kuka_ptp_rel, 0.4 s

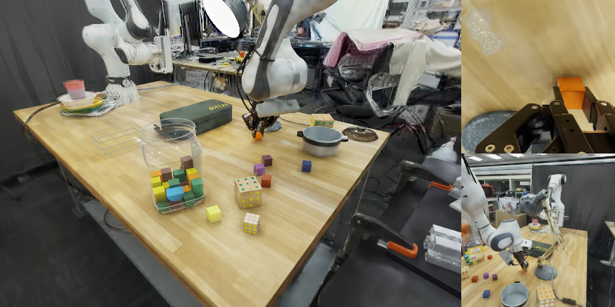R joints 7 49 -12 -109 18 172 6, 657 -92 25, 23 -11 -97, 42 91 0, 25. Camera 115 524 395, 65 -58 -49, -67 -74 -2

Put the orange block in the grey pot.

PTP_REL {A1 -4.71, A2 -11.42, A3 -1.80, A4 -6.91, A5 -1.11, A6 -9.04, A7 -6.41}
GRIP(0.0)
